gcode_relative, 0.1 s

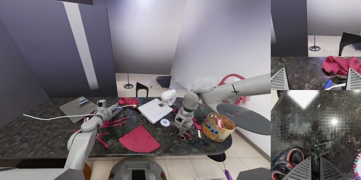R 265 -302 16, 0 -1 -100, 80 60 0, 14. L 457 243 137, 95 -1 -30, -1 -100 1, 119. Base. Camera -115 25 614, 86 0 -50, 0 -100 0

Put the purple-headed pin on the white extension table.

T1 G91 G1 X2.0 Y-2.5 Z-0.1 A0.0 B0.0 C0.0 S14.8
